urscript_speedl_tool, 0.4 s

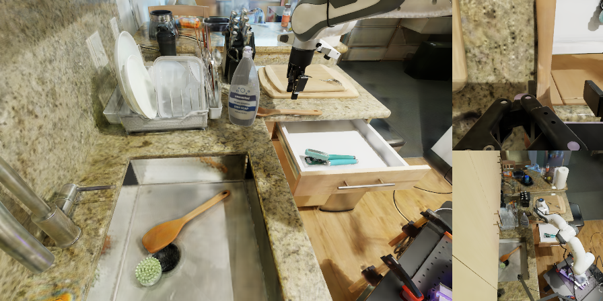R 259 399 751, 0 100 -1, 7 -1 -100, 55. Camera 670, 2 68 73, 100 -3 0

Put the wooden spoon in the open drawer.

speedl(in_tool([-0.005, -0.016, 0.103, 0.00, 0.00, 0.00]), a=5)
rq_move(96)
